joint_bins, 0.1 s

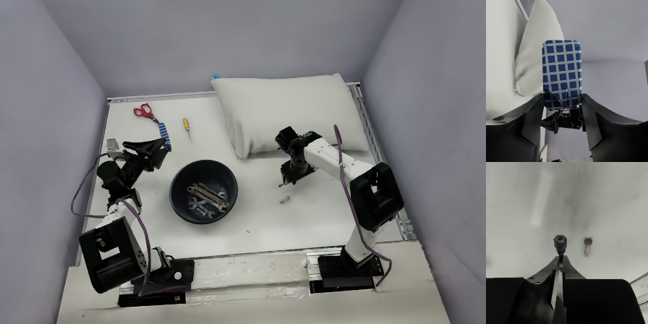R joints 28 104 76 -60 7 93, 289 -129 61, 8 -11 -99, -90 -43 -2, 6. L joints 22 77 27 46 46 -85, 366 297 205, 91 -41 -5, 3 -5 100, 51. Camera -111 41 969, 47 -1 -88, -3 -100 -1

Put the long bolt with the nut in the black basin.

129 124 130 127 129 115 0 128 128 128 128 128 128 35
